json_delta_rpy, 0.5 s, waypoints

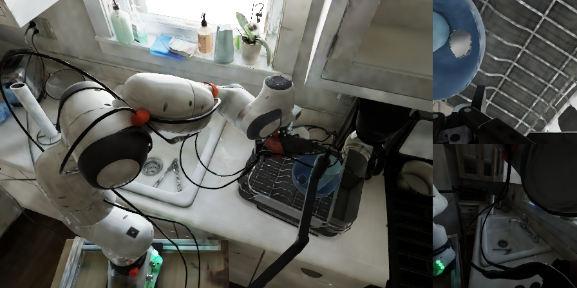R 281 -490 207, 0 -16 -99, -7 98 -16, 88. Camera -277 -283 1014, 61 0 -79, 1 -100 0

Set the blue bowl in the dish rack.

{"arm": {"position": {"x": 1.5, "y": -3.1, "z": 1.2}, "rotation": {"roll": -0.3, "pitch": 0.1, "yaw": 0.0}}}
